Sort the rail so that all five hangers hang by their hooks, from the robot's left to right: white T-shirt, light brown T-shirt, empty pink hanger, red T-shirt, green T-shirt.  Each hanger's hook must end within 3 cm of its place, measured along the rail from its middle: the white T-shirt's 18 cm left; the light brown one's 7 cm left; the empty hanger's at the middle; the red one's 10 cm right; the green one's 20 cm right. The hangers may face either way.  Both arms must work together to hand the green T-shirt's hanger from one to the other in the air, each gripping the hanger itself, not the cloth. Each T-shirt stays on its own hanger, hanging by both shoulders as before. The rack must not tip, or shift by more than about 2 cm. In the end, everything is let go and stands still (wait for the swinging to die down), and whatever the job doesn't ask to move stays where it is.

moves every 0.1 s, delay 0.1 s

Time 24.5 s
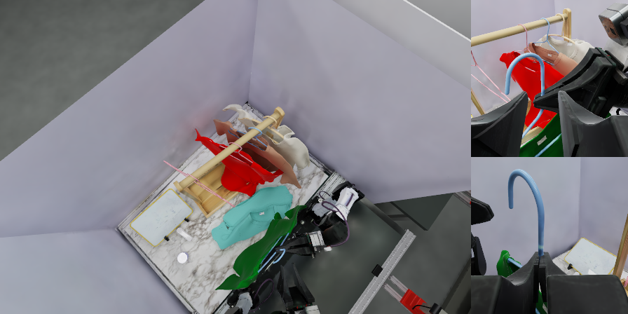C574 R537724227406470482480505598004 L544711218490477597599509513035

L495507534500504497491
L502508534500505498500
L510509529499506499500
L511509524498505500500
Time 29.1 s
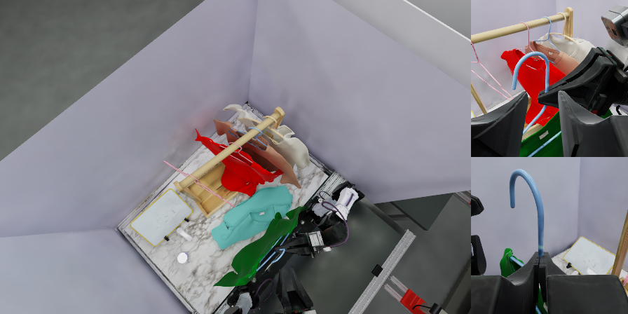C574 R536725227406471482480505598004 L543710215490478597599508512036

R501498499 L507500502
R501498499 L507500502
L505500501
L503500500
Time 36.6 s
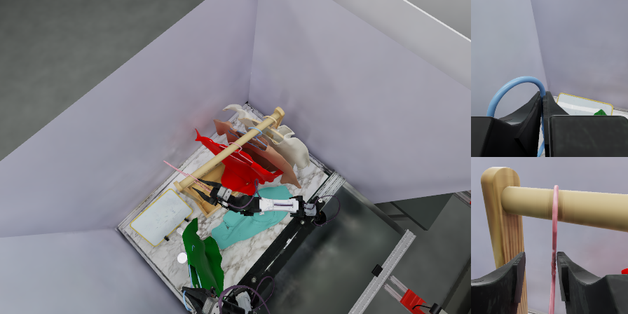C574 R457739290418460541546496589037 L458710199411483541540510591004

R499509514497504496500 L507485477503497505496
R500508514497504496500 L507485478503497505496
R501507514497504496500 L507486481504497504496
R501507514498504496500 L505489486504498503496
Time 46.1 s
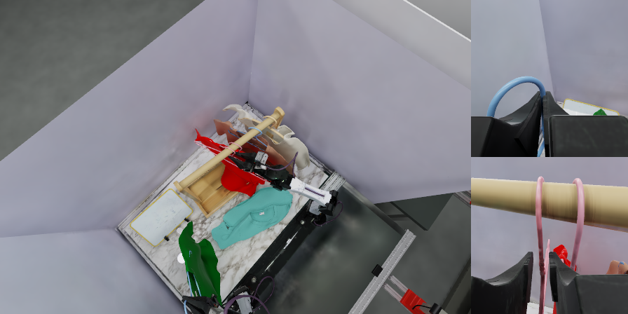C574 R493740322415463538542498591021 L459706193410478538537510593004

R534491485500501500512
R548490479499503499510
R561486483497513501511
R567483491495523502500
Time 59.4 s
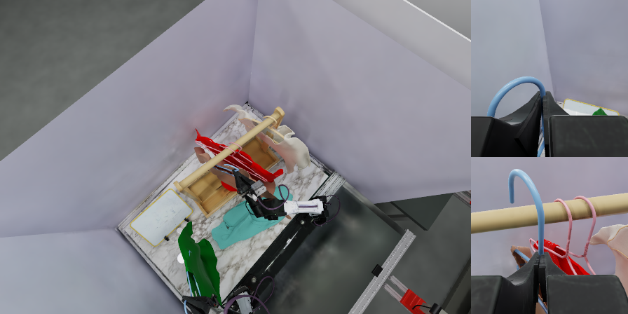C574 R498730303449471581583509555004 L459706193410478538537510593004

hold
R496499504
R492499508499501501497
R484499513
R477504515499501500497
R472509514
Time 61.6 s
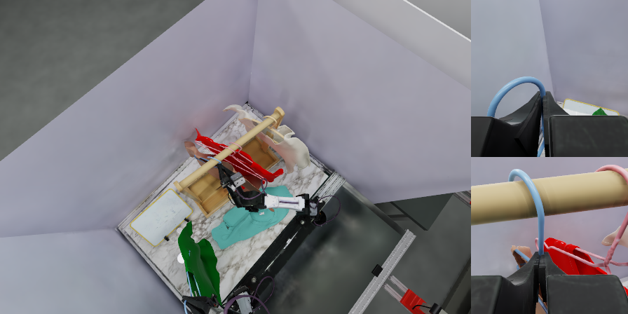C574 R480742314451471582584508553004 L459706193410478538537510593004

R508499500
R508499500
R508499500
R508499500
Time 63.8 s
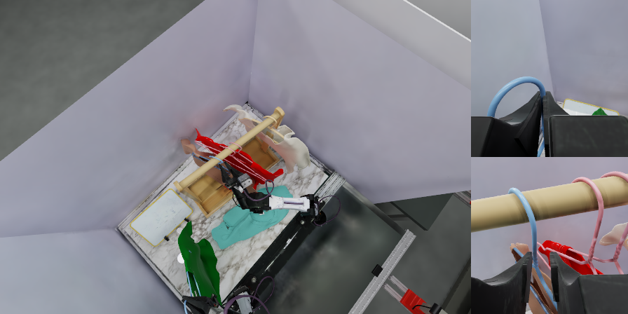C574 R486738311452469582583512554022 L459706193410478538537510593004

R560459521510501505500
R563464545513500505500
R560472556515499504500
R554488550515494500500
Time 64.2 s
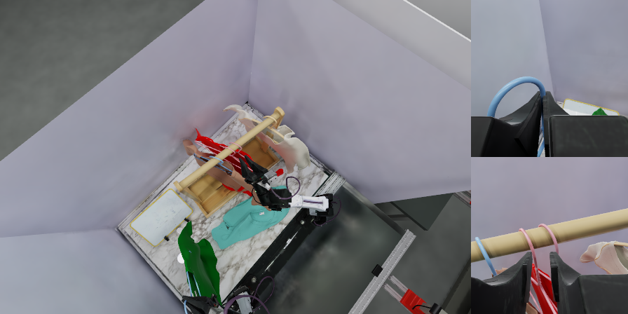C574 R511723318458458581584517552022 L459706193410478538537510593004

R548498542514489498500
R547514532511485495500
R549525526509483493500
R542547518503480490500
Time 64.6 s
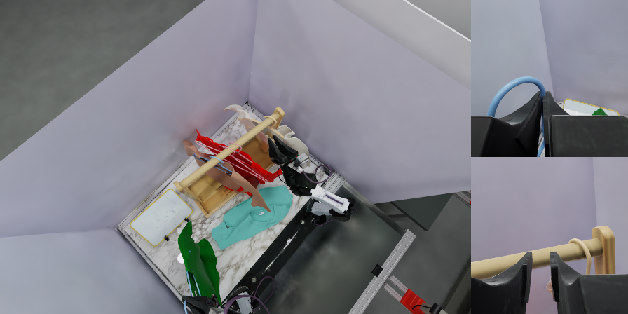C574 R539717335462445574584513553022 L459706193410478538537510593004

R535562515499478488500
R493568529495479488500
R456566546493481490500
R432553552493484492500
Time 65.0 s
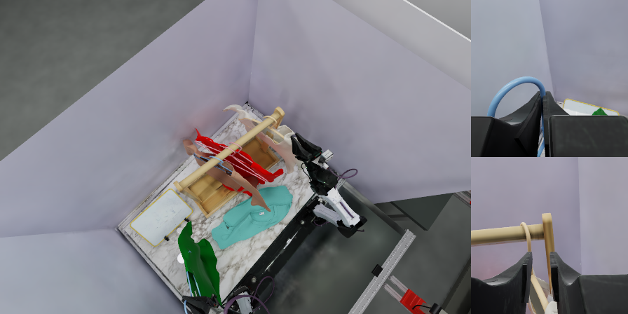C574 R559727340454443568579507560022 L459706193410478538537510593004

R433548554493489493500
R451534541495494495500
R472505521501497501500
R482496512502498502500
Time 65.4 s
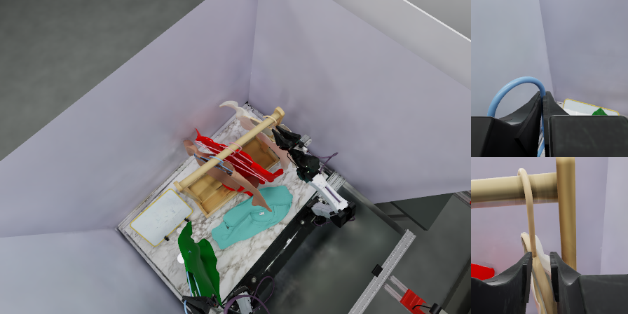C574 R542742355442453567574506568022 L459706193410478538537510593004

R483498511
R484505510
R484508510
R485509510
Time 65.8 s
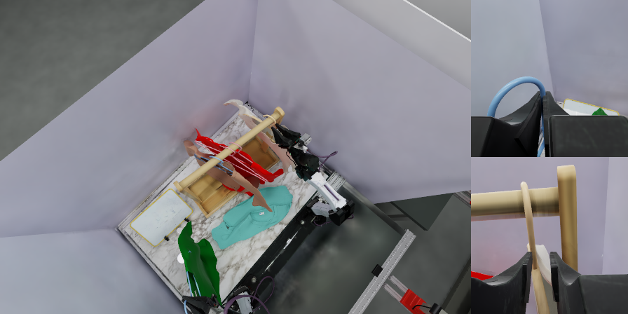C574 R542739355443450565573506568022 L459706193410478538537510593004

R485509509
R485509509
R485509509
R487509509
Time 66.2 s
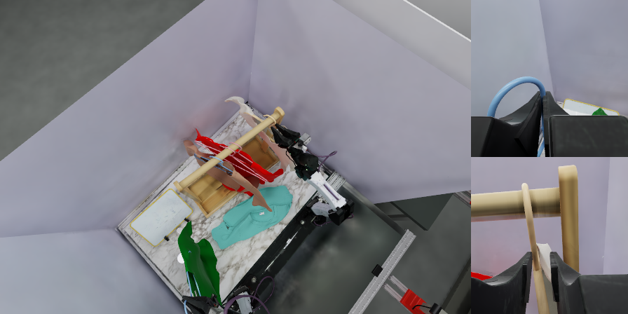C574 R541739356443450565573506568022 L459706193410478538537510593004

R492508506
R497505503
R498506502
R498506502
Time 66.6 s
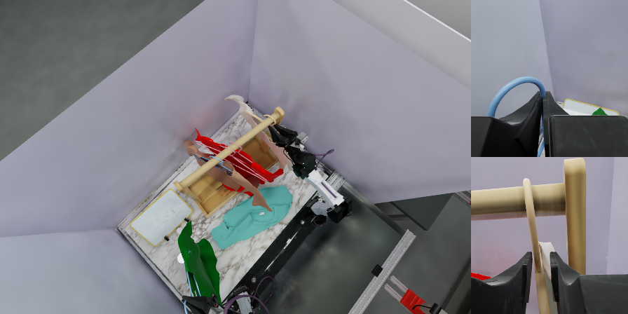C574 R538740357443449564572506569022 L459706193410478538537510593004

R498505502
R498506502
R498506503
R498505502
R498505502
R498505502
R498505502
R499505502
R499505502
R499505502
R499505502
R499505502
R499504502
R499504502
R498504501499500499489
R497504500499500499489
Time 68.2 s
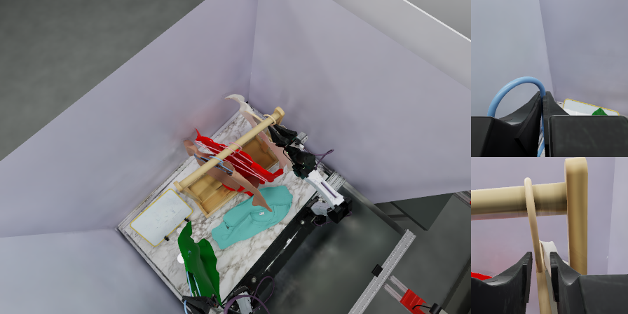C574 R538740357442450564572506569021 L459706193410478538537510593004

R496503500499500499481
R497502500500501500488
R500501501500501500493
R502501502500502500494
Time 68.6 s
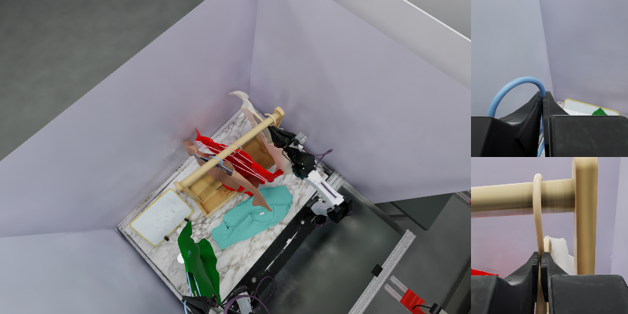C574 R537740356441450563571506570007 L459706193410478538537510593004

R502496503500502500494
R503491502
R504484501
R506478499
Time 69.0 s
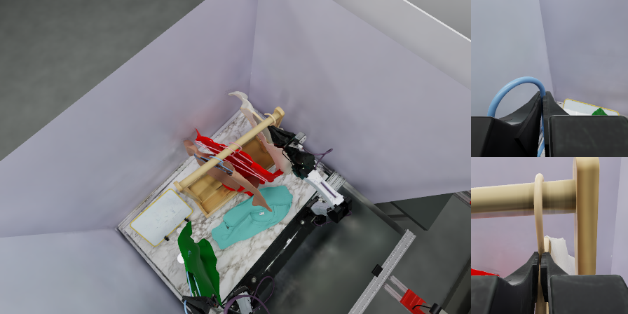C574 R536740356440451564571506570006 L459706193410478538537510593004

R510473496
R513467492503502502494
R516464488504502504494
R518462485506501505494
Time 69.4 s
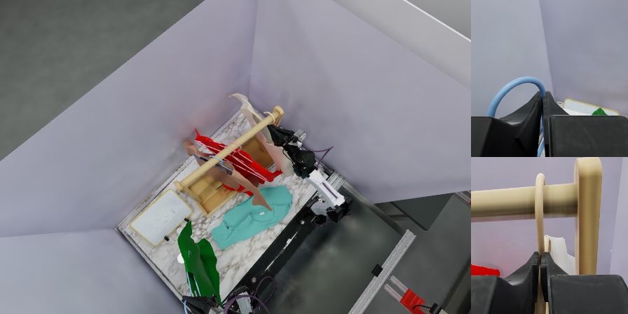C574 R536739357439457566571506570006 L459706193410478538537510593004

R518463485507501506494
R518464485508501506494
R518464485508501507494
R518464485509501507494
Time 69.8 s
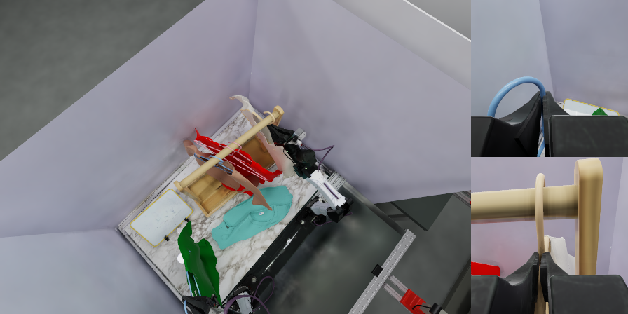C574 R536739357438460567571507570006 L459706193410478538537510593004

R518464485509501507494
R518464485509501507494
R517464485509501507494
R516465485509501507494
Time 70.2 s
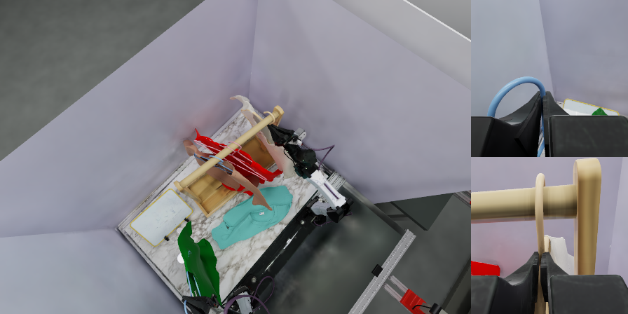C574 R536739357438460568571507570006 L459706193410478538537510593004

R513467485509501507494
R510474488507500506494
R505484494505500504494
R501494500502500502494
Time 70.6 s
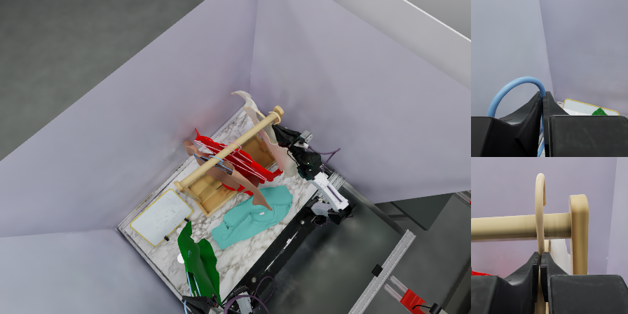C574 R540731353441453565571506570006 L459706193410478538537510593004

R498502503
R497506504
R497506504
R497506504
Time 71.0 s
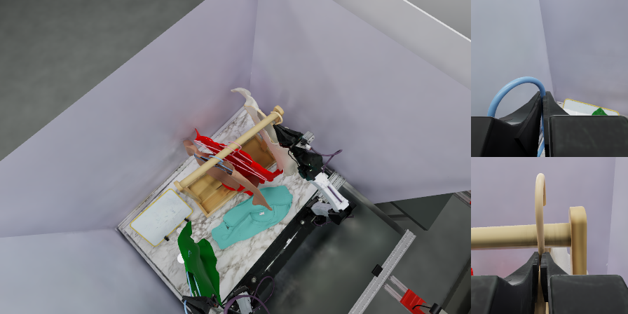C574 R541728353441450564571506570006 L459706193410478538537510593004

R497506504
R497506504
R497506504
R497506504
R497506504
R498504502
R499503501
hold
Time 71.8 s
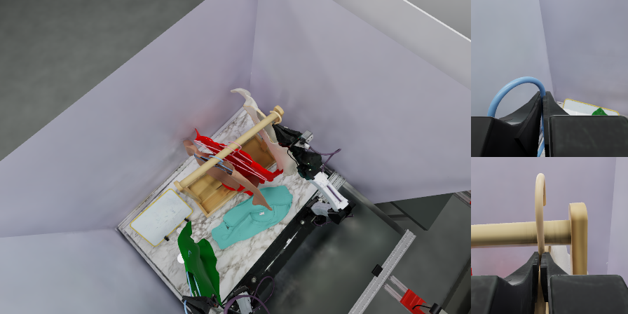C574 R540730354441451564571506570006 L459706193410478538537510593004

hold
R499500495
R499499489
R499498480
R500496472
R504495461
R510494456
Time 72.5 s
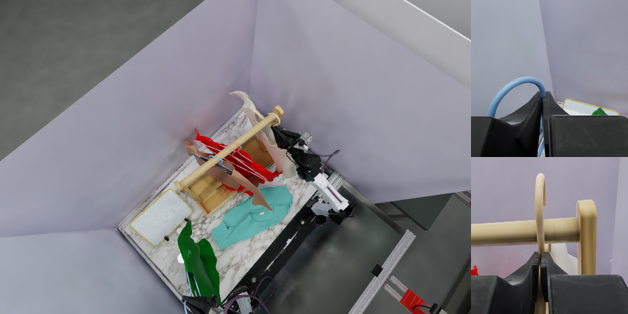C574 R538730350441452564570507571006 L459706193410478538537510593004

R513503459499497496495
R512511465497493492495
R516510467496487488494
R518507465496481485494
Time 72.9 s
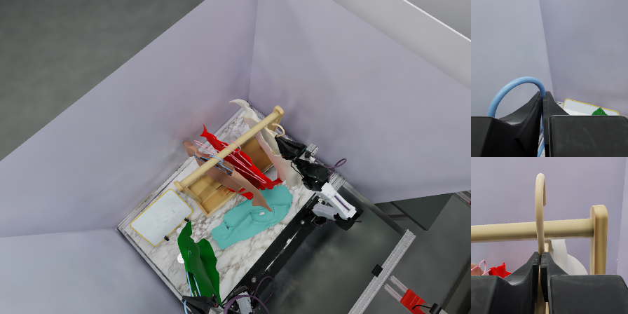C574 R542727337438451562568507573006 L459706193410478538537510593004

R522492454500480487494
R524473438505481490494
R521459422512482494494
R521454416516484497494
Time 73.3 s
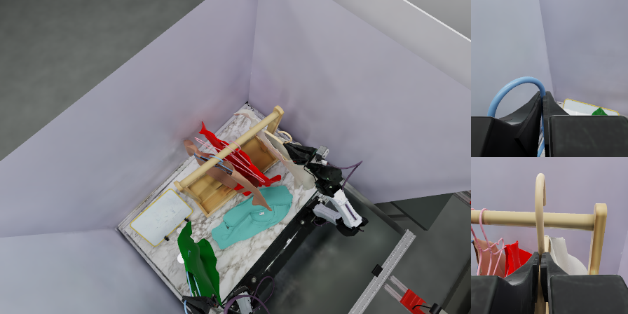C574 R550723328426459553558500582006 L459706193410478538537510593004

R524455418519488500494
R525460423519491501494
R533468434518496502494
R542471442516499503494
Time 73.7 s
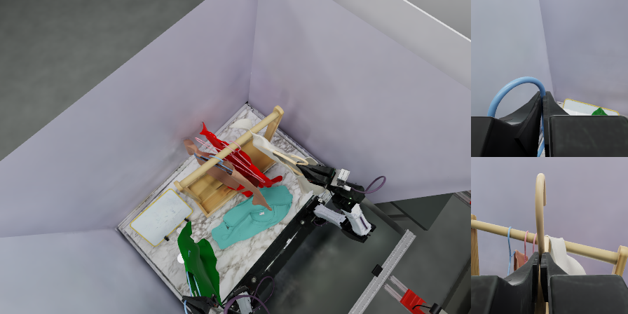C574 R558707301421447531544486589006 L459706193410478538537510593004

R554475452513503504494
R561477456512504505494
R563480458511502502494
R561484460510499497494
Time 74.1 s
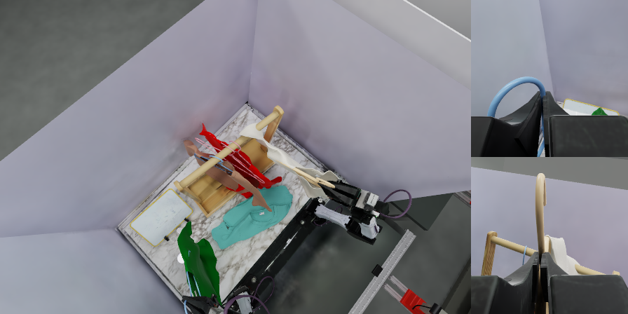C574 R575696281425437519542477588006 L459706193410478538537510593004

R552494466510495491494
R535508472509490483494
R513526476506479478494
R497538478505472475494
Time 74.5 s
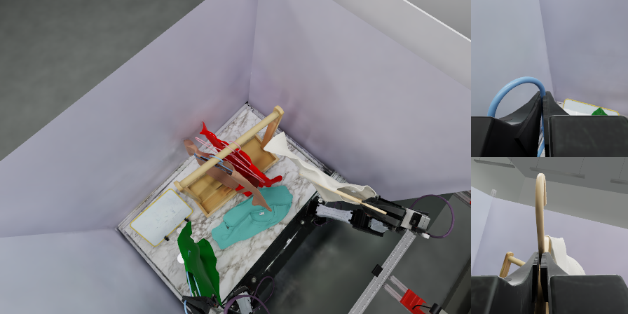C574 R603685264430429501534468589006 L459706193410478538537510593004

R487545479503467476494
R490543477502465480494
R496535477500463486494
R507526477497462491494
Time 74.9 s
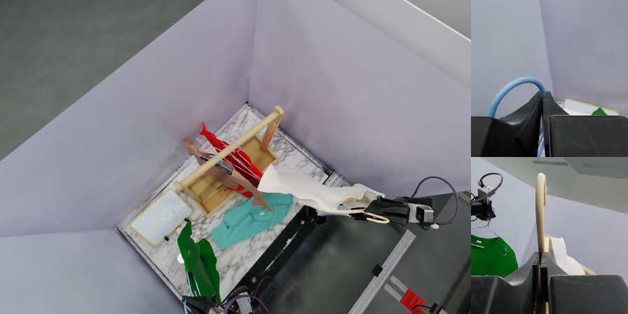C574 R606694258423441474497463593006 L459706193410478538537510593004

R502516478495461494494
R494505478494461496494
R473495471493463496494
R456489465493465495494
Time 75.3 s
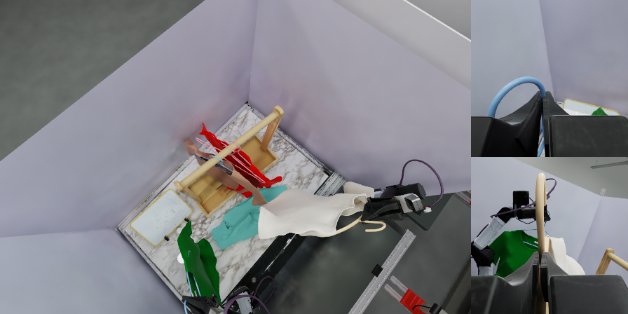C574 R606700251435446447456469585006 L459706193410478538537510593004

R439487459492475495494
R425488455492483494494
R414495463491498493494
R415498471490505495494
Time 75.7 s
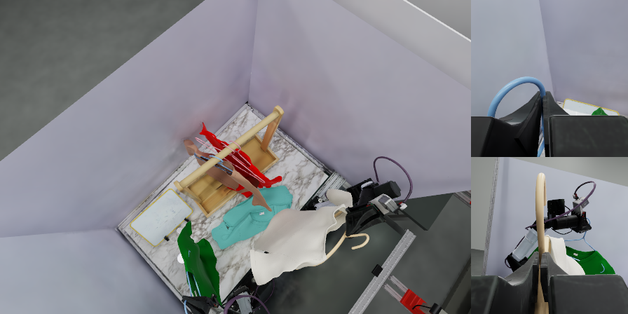C574 R589699238447447434433479571006 L459706193410478538537510593004

R420501487488514498494
R421502502488522500494
R421504517488531500494
R423503526489536500494
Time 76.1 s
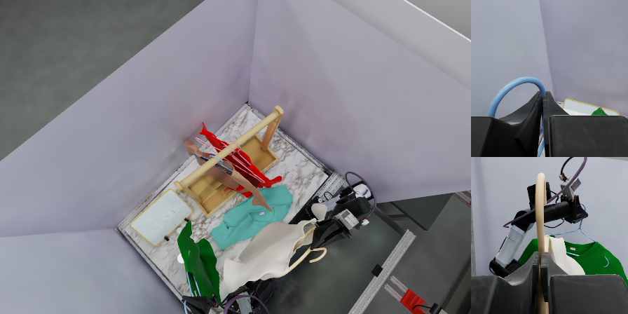C574 R561704229436450442437490577006 L459706193410478538537510593004

R426507533490541498494
R428512538492543496494
R434516546494545494494
R440518552495545494494
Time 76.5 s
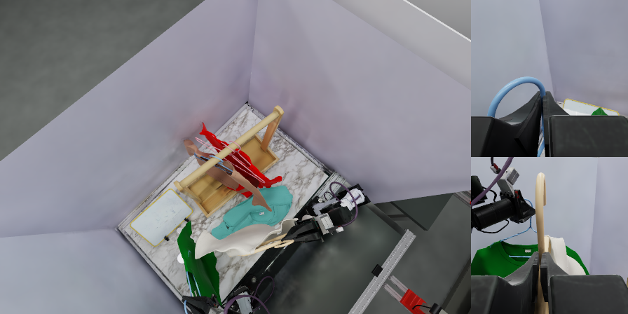C574 R537708236418449473468500595006 L459706193410478538537510593004

R446519560495545494494
R450519568495545494494
R453519572494540495494
R455518571493535497494
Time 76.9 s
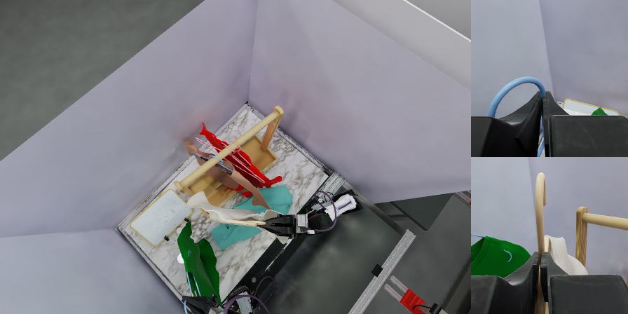C574 R517716253411457512511505599006 L459706193410478538537510593004

R457517568492528500494
R457517562492522502494
R455519556492514504494
R452520551492508506494
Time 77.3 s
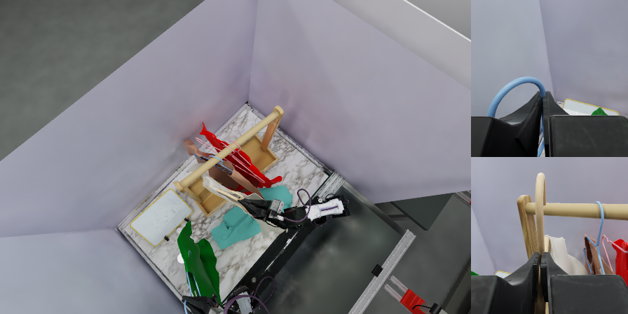C574 R501726275418463543543509590006 L459706193410478538537510593004

R449514540498501507494
R446507529506495508494
R457491506514490508494
R470478490520487508494
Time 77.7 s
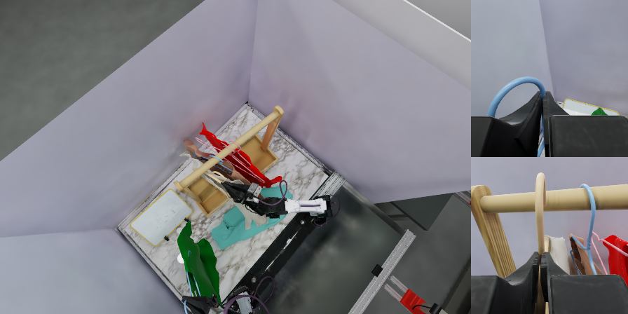C574 R483736292422464551551511585006 L459706193410478538537510593004

R487469480520488507494
R496469480518491506494
R501477487514495505494
R502483490510497503494
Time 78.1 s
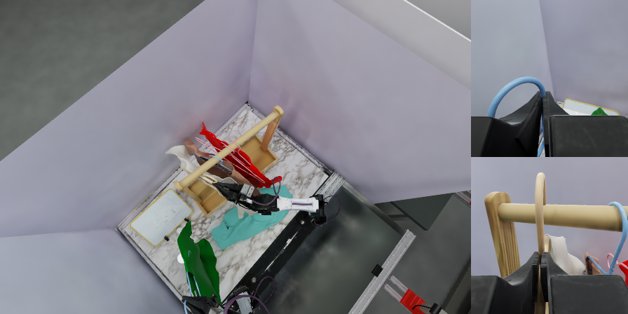C574 R477732290420455539542503591006 L459706193410478538537510593004

R501489493507498502494
R500492495505498501494
R500492495505498501494
R501492496505499501494
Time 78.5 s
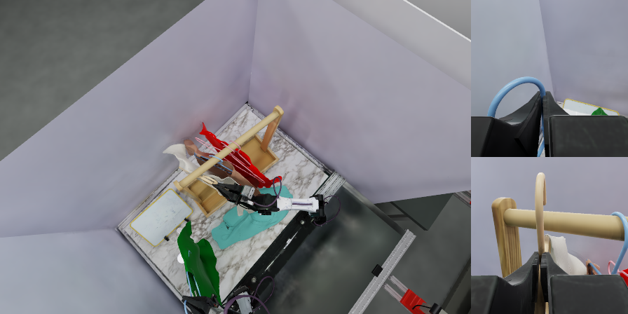C574 R477731288420452536541500591006 L459706193410478538537510593004

R501493496504499501494
R502494498
R501496499
hold
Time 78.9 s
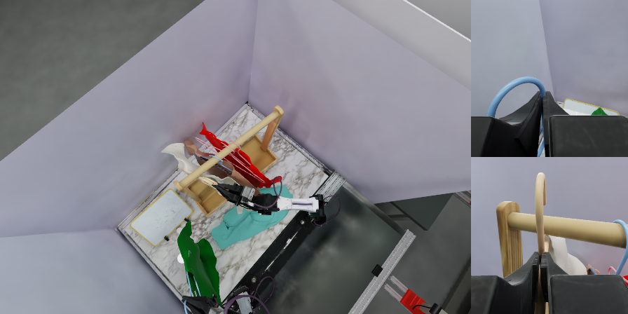C574 R477729288420450533540497592006 L459706193410478538537510593004

hold
hold
hold
hold
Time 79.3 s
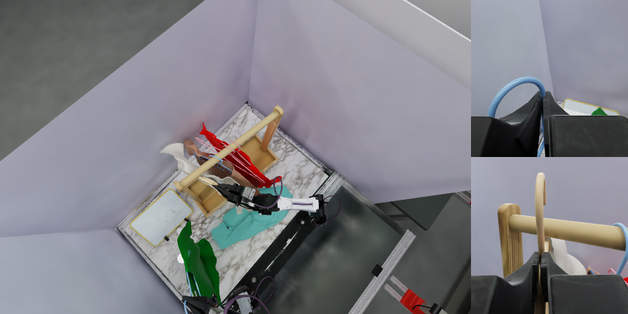C574 R477728287420450533540497592006 L459706193410478538537510593004

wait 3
R494500503
R488499506
R479499510
R472503511498500498494
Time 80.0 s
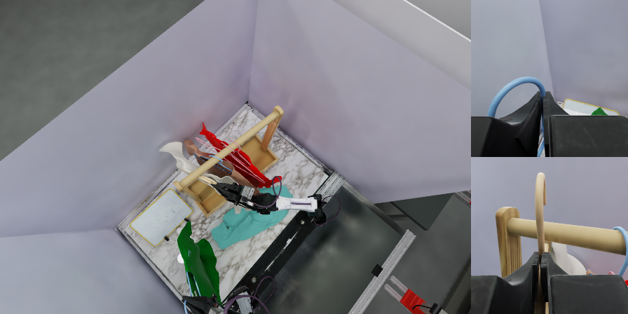C574 R475727289421449533540497591006 L459706193410478538537510593004

R471503512
R471505510498498498494
R475507508498497497494
R477509507498497497494
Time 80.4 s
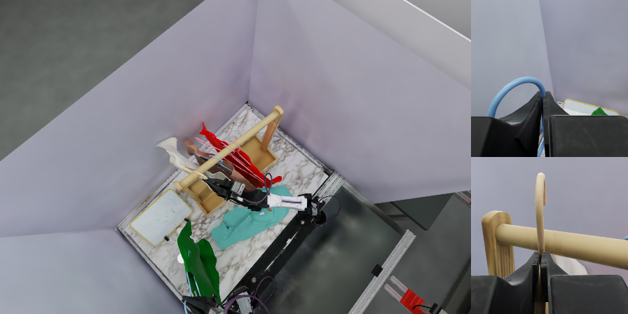C574 R467727293422448535542497591006 L459706193410478538537510593004

R484510503498497497494
R490510500498497497494
R492515503498498497494
R491520504498499497494
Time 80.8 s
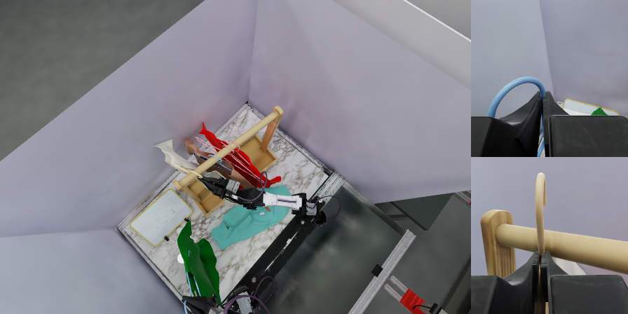C574 R463728294421449533541497591006 L459706193410478538537510593004

R489528505498499497494
R488534506498499497494
R491531504
R497519500
